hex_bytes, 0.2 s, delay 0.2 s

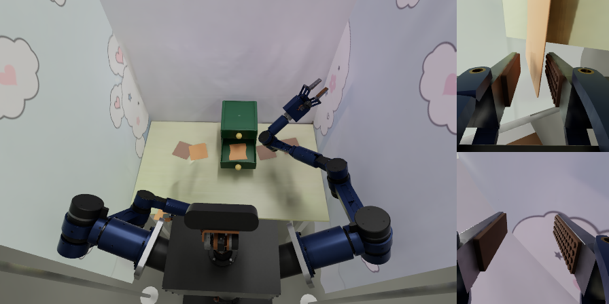R 386 806 826, 71 -57 42, 69 69 -23, 46. L -315 1262 403, -90 42 7, 42 91 -3, 25. Camera 1282, -1 85 52, 100 1 0

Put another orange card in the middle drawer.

80080080080080080066880479D7FC8027FD80CEFA
